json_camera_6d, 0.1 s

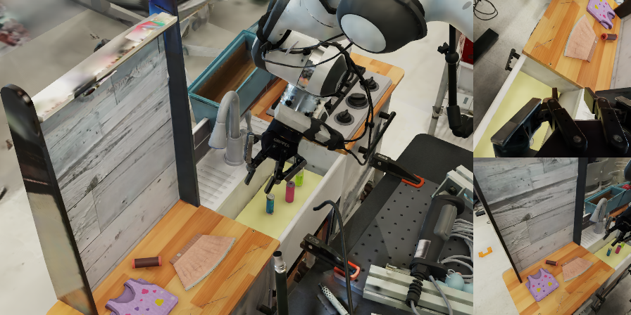R 46 56 1387, -45 88 16, -88 -41 -23, 45. Camera 1050, 0 -74 -68
{"arm": {"position": [0.046, 0.056, 1.387], "rotation": [0.130, 0.247, -0.960, -0.882, -0.413, -0.226], "gripper": 0.045}}

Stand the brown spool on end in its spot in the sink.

{"arm": {"position": [0.028, 0.062, 1.330], "rotation": [0.486, 0.399, -0.777, -0.740, -0.285, -0.609], "gripper": 0.045}}
